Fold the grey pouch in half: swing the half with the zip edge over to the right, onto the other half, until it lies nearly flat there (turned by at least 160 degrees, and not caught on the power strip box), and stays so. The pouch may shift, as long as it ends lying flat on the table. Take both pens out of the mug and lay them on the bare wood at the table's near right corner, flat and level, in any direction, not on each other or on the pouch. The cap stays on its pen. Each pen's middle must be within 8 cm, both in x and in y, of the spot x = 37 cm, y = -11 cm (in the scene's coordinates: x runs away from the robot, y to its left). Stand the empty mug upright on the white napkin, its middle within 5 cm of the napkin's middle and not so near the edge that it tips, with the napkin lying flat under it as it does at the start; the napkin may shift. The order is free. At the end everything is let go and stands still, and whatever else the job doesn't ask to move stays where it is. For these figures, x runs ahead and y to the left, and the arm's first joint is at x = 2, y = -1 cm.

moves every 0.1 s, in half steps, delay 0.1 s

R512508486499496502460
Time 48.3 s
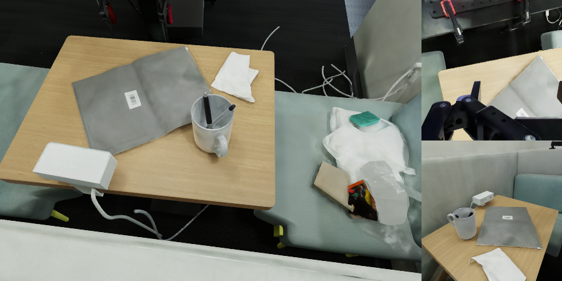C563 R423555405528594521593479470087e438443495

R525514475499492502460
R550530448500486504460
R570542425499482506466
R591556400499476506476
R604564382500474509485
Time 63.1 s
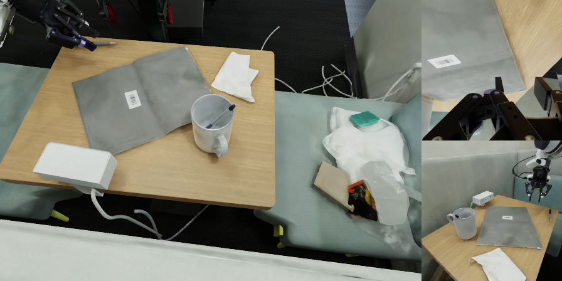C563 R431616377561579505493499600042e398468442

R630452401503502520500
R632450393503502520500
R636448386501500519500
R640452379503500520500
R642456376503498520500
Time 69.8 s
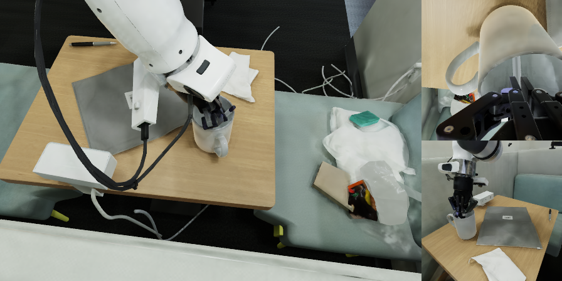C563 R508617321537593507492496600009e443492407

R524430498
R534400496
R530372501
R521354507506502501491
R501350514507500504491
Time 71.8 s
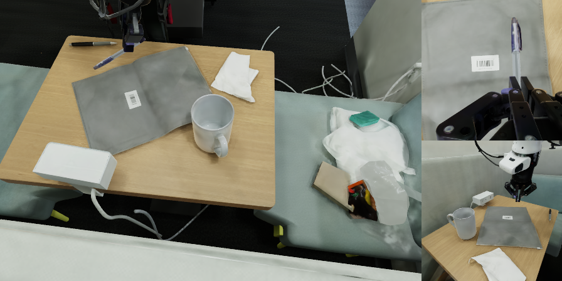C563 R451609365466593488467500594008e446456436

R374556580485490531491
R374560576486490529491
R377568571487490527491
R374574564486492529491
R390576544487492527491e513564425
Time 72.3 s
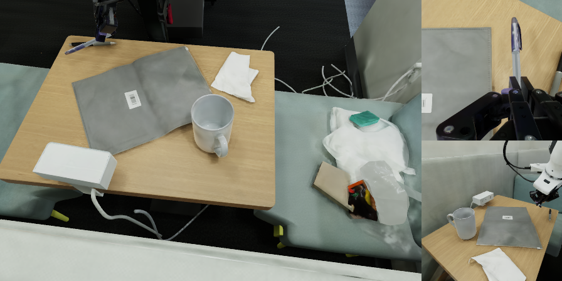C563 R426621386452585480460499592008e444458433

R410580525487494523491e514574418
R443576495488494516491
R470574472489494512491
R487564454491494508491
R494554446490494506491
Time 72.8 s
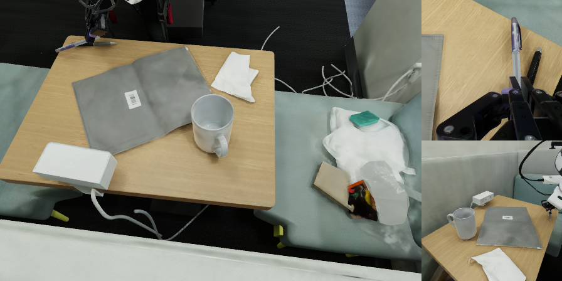C563 R413633398445580478460497591008e445467423

R496538447490494506491
R496524450490494506491
R498516451490494506491
R498510451488494505491
R497508452488494505514
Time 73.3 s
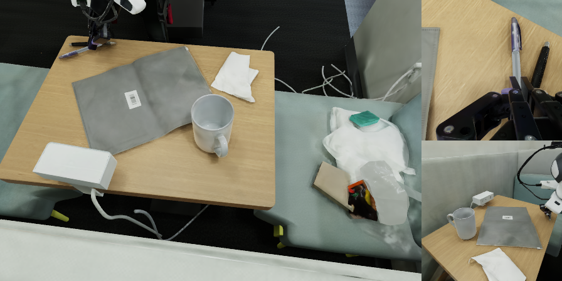C563 R413638397444580479460496592008e446472418

R498506455488494505511
R498508462491496504511
R499508477496496502500
R500506488
R499504497
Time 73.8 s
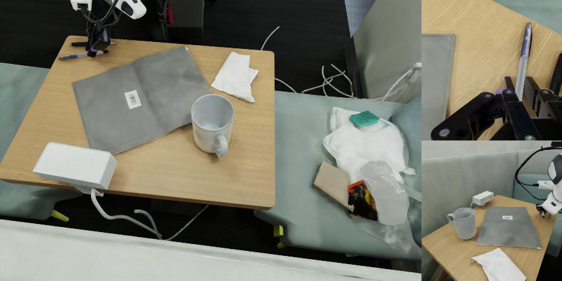C563 R413639392443578474458500591020e446474417

hold
R499496502
R499496502
R499496502
R499496502
R499496502
R499496502
R499496502
R499496502
R499496502
R499496502
R499496502
R499496502
R499496502
R499496502
R499496502
R500496500
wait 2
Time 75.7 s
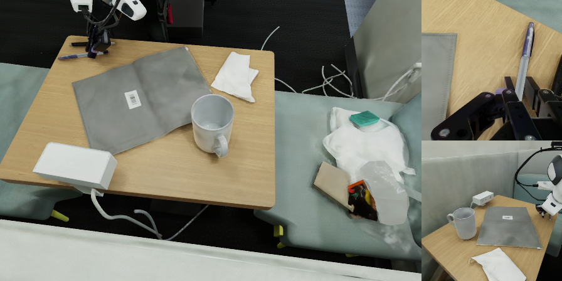C563 R413639391443578473457500590020e446474417

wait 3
R503482502
R505464503
R516434500501502498500
R524408498500506496500
R551410474503518483479
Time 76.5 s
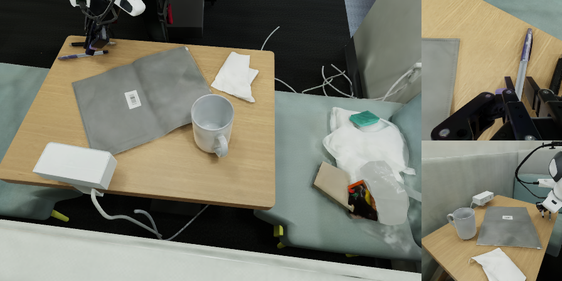C563 R413635391443578473457500590020e446470420

R572420451502526471479
R598438416504538456482
R607456397505544450492
R584476409505534459500
R582488404503534458500
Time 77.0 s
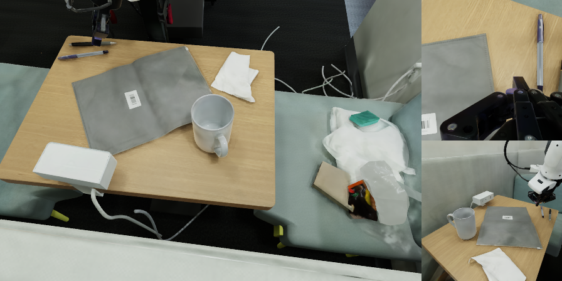C563 R427621381455588485477504597000e444460431

R563500430504528465500
R575500416504534461500
R560504431503526467500
R579502409502534460500
R596504391503542451500
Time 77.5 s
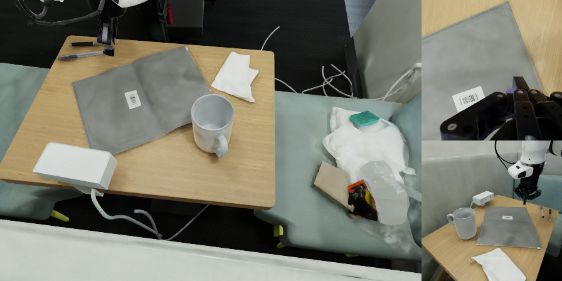C563 R440617367472596494498506600000e442459431

R612510375498552443500
R618518365494560441500
R617532366489568443500
R618542365482572442500
R613550369479578444500
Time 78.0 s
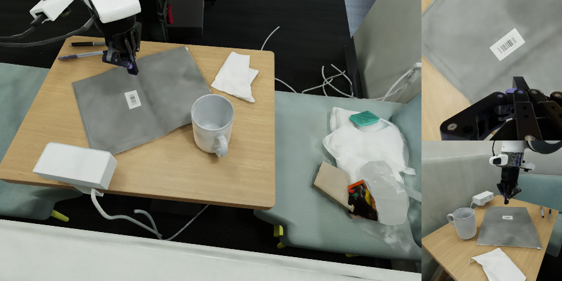C563 R459614348502600493533506594000e436464426

R609556376478580446500
R595562388481572452500
R586568397482564458500
R570580413488548468500
R559592425494534478500
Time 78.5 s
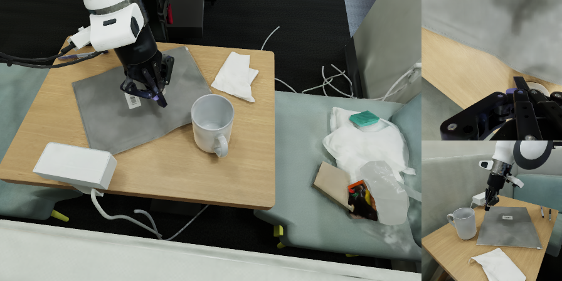C563 R475620330522594474569504573000e434477415

R544592438496522486500
R532588444498516492500
R520566456498512495500
R513546466498512495500
R506530473498510495500
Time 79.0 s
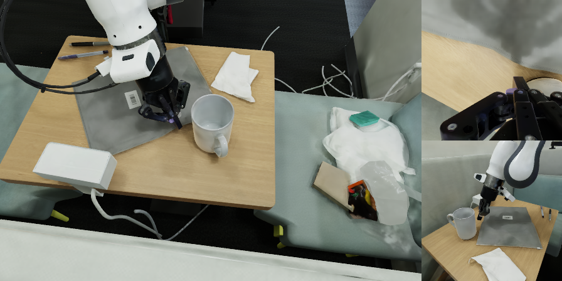C563 R482631323526592470574501567000e437489408

R503522479500510496500
R503520483500510496500
R502520485500510496500
R504520489499508497500
R505516491
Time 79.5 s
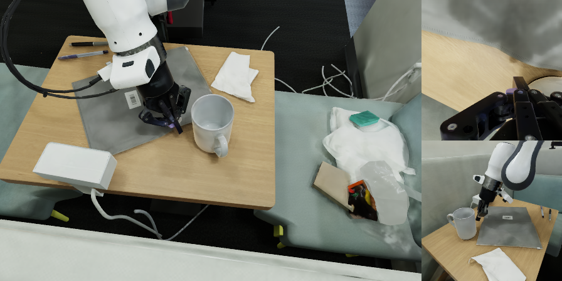C563 R482633321526592469576500565000e437492407

R505510496
R502504497
hold
R496496500
R496496502
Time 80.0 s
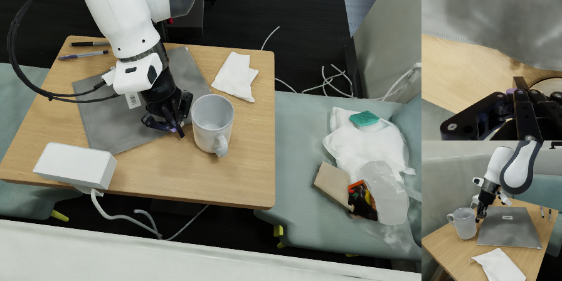C563 R483635320526591468577500563000e438494406

R498496503
R500496504
R500496504
R500496504
R500496504
R500496504
R498504503
R498512503
R498522503
R500532504
R501536503
R503538499
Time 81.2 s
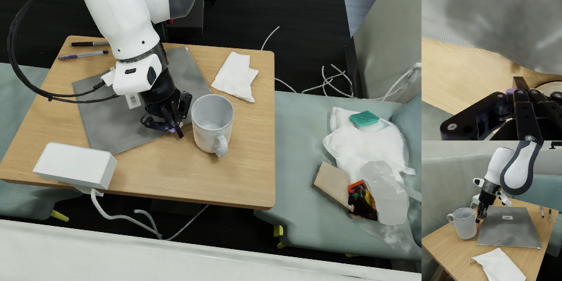C563 R482636320525591468577501563000e438495405

R504532498
R503526495
R500518500
R498514503
R495512518
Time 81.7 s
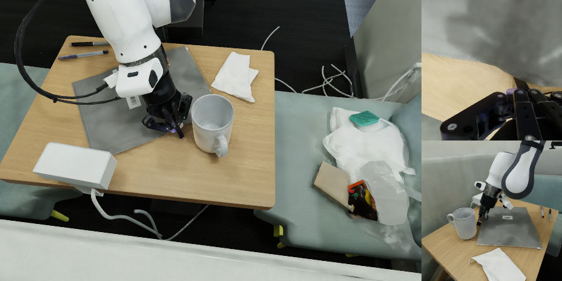C563 R482640322525592469578500563000e439497405

R493510533
R490510545
R487510555
R484510565
R481510570507496499500
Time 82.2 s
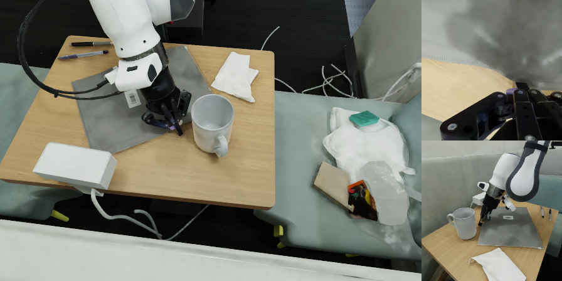C563 R482640324525590466578502562000e438497405

R479510573507496499500
R478510575507496499500
R480508567507496499500
R485504558507498499500
R487492548507498499500
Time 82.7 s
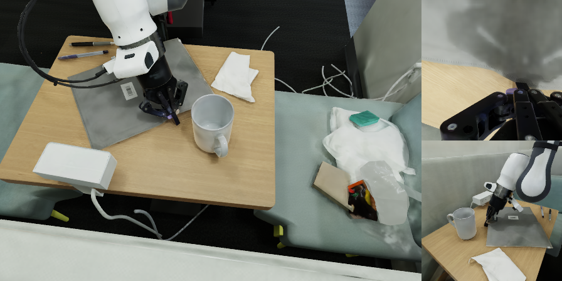C563 R479640332525591466578502563000e437494406

R490480538
R490458534
R493438528
R492424530
R494418535
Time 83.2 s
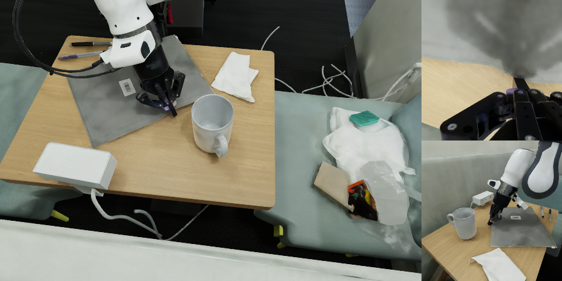C563 R478636336525591467578501562000e436489408

R496440535
R496462532505496498500
R499482527505496498500
R502494522505496498500
R502496517505496498500
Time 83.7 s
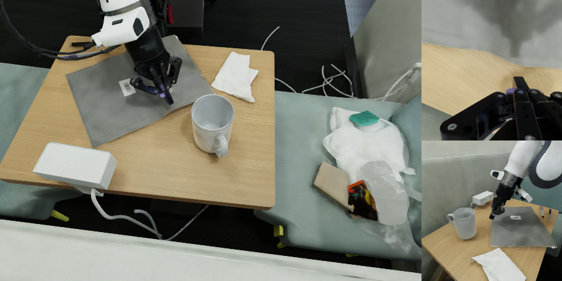C563 R477627339525591466578502562000e435481412

R504496514505496498500
R501496510504496500500
R499494506
R498496503
R501496503
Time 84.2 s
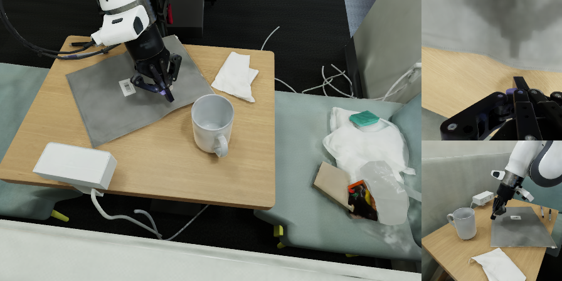C563 R477627340526591468577500564000e434481413

hold
hold
hold
hold
hold
R503498511503504506540
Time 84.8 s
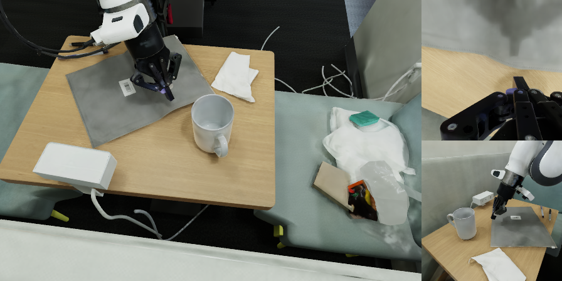C563 R477627341526591469577500564000e435479414

R506496526506508515540
R508492546509514528540
R512484544509514528540
R518474549509516533533
R514470540508516527525
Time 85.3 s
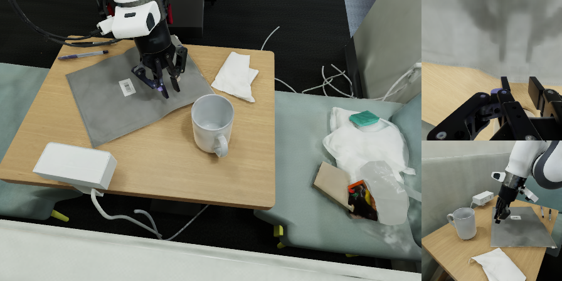C563 R477628346516595472579504561029e446476415

R505478551510518531516
R503474555509520533507
R504478566512522539500
R509474560508520539500
R519476575513524546500
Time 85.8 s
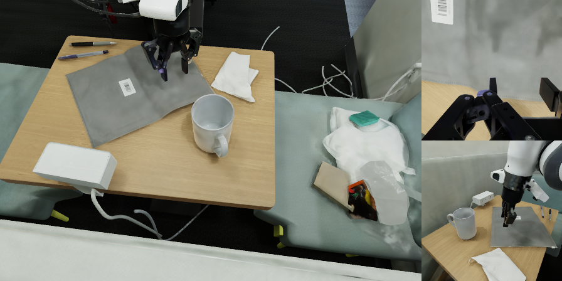C563 R479624358490598482584518552054e474469431

R514480556508520539500
R518482570511524550500e621530607
R516496585514528561500
R523504598517532572500
R536520599515530575500
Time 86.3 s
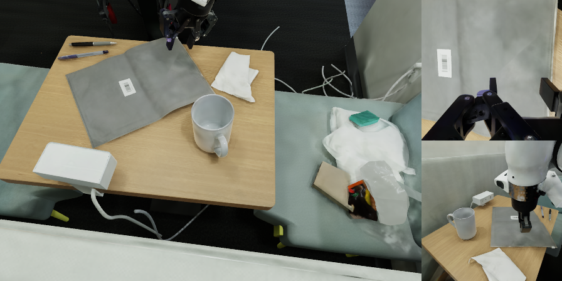C563 R481620380459591501583537541054e494469449

R541536594515528575500
R534554586513526570500
R528568580513524562500
R503580559509516544500
R481584542507510529500e548610488
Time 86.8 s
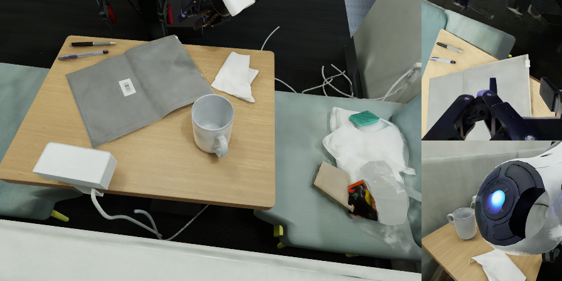C563 R485623404426563523567566533054e510484458

R469578522504506514500e529578485
R468566512502504505500
R487548499
R504538493498502495500
R517532491498500492500
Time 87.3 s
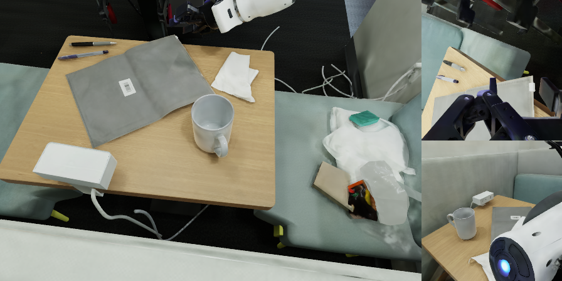C563 R476631409419552527558574533054e515496457

R523530492497500489500
R518528492498500492500
R510520494
R503514495
R498508495
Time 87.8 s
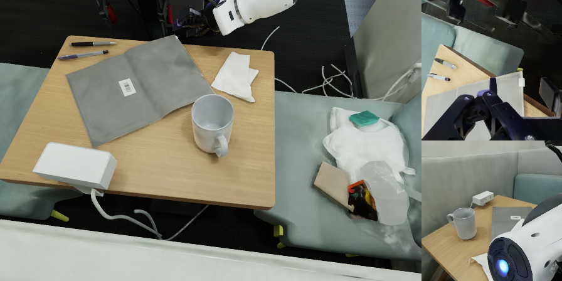C563 R479634409421555527562572531054e516497457

R499504497
hold
hold
hold
hold
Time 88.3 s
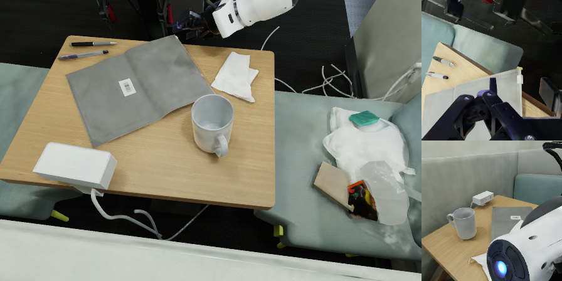C563 R479635408421555527562572532054e516498456

R499496502
R499496502
R499496502
R499496502
R499496502
R487506502
R475514504
R461524508
R453532510
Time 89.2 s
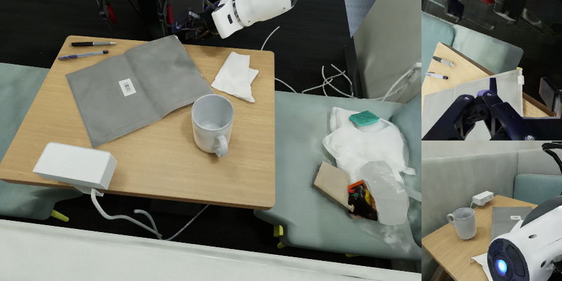C563 R478636408421555527562572532054e516499456

R452534512
R455532514
R469524510
R483514506
R494508503500498500460
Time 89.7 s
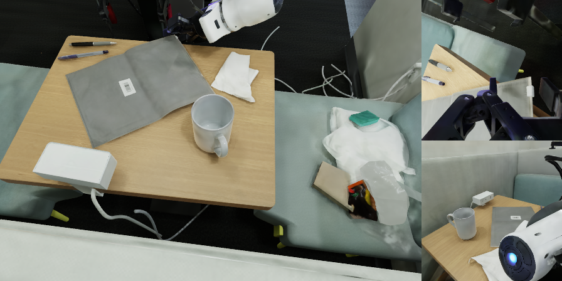C563 R471640410421555528562572532054e516501455

R497504501500498500460
R496490500500498500460
R492478498497498501460
R489462496496500502467
R487444495495500504477
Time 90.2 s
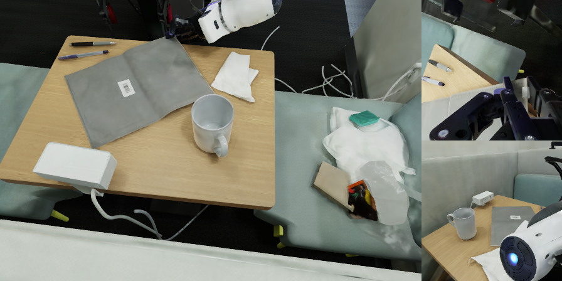C563 R470640410421555528562572532021e516501455

R488438498497498505480
R488438500499498506483
R489452503499496506485
R491464504500496504488
R489470503501496507488
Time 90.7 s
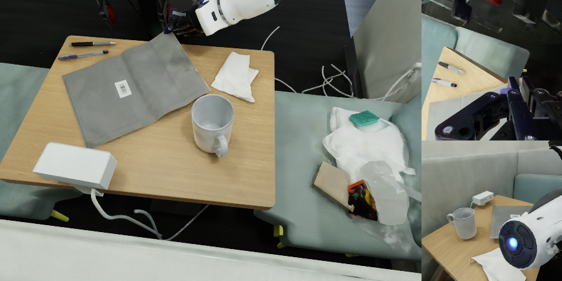C563 R469634409422555528562573530011e515496457

R490472501501496507489
R491472500499496506490
R493472501499496506490
R494476503500496504490
R498482503
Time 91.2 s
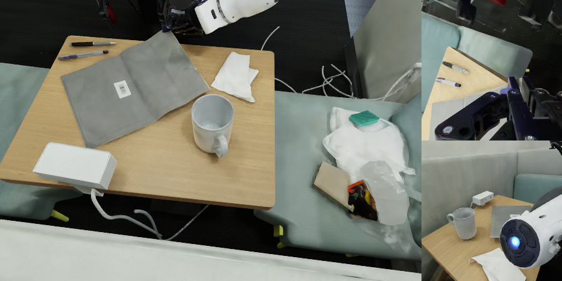C563 R468632409420554527560574531011e515495457

R500490504
R501496503
R500500500
hold
hold
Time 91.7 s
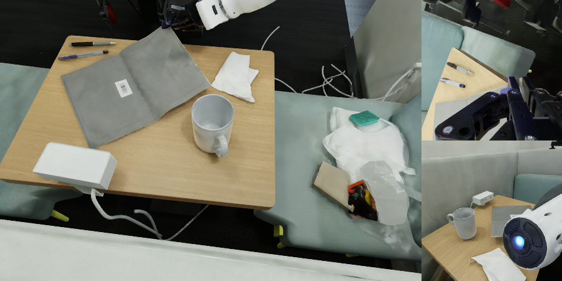C563 R468630410420554526559574532011e515494458

hold
R496484495502502497490
R491464492505500491490
R477432484511500481490
R469408482518500469490
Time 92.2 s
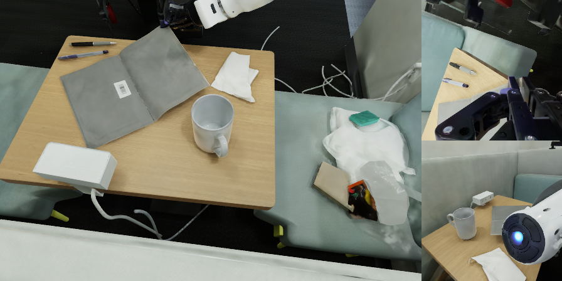C563 R467628408420554526560574531011e513491458

R454398476524500454490
R444398473528500442490
R434416467532500431490
R425432462533502425490
R422452456534502420490
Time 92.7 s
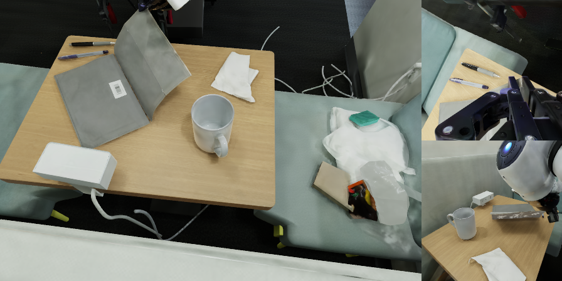C563 R457611403431564534572557540011e501474454

R421464448532500419490e336428423
R422480442530498418490e357462419
R424490439530498418490
R431502436531500421490
R434514430532500424490
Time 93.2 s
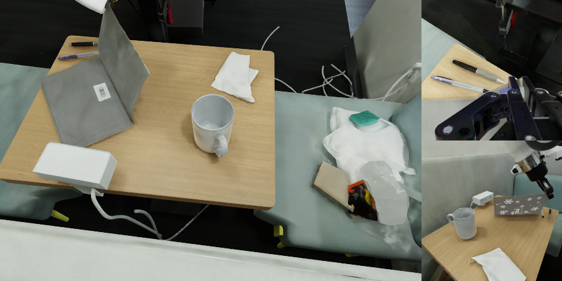C563 R438603396465578553589509546011e473461440

R432534425532498424490
R428554420532496426490
R426582419533496429490
R426608419532494431490
R432638420528494435490
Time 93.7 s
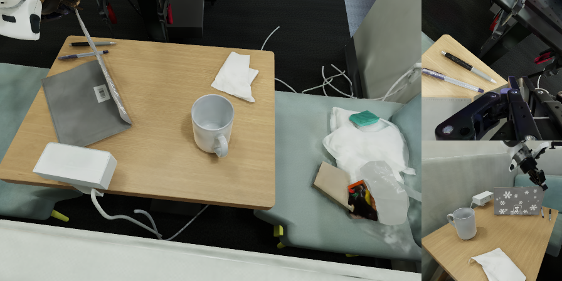C563 R422600388503572570582458539011e457470422

R440668423526496439490
R462682433518496448490
R486684448516496456490
R499634465511494469490
R510590466502494480490
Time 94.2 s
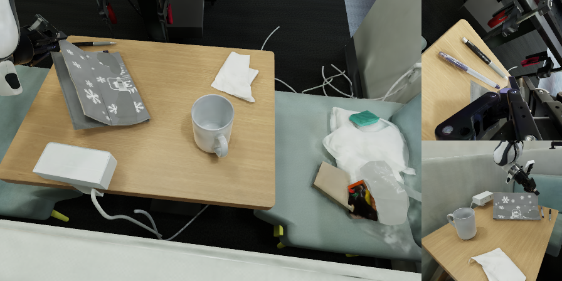C563 R408616380525553581563428528011e438502403

R513562466496496486522
R511550465495498488523
R506552469493500489523
R502556476495502488514
R504554484495502488505
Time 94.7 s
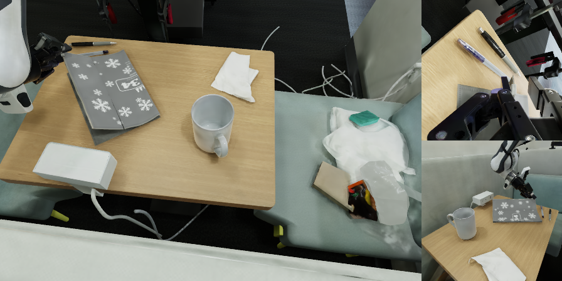C563 R407623377523551583560426529031e435514401

R509548489497502489500
R512542491497502489500
R515536490497502489500
R515534490495504488500
R515532490495504488500
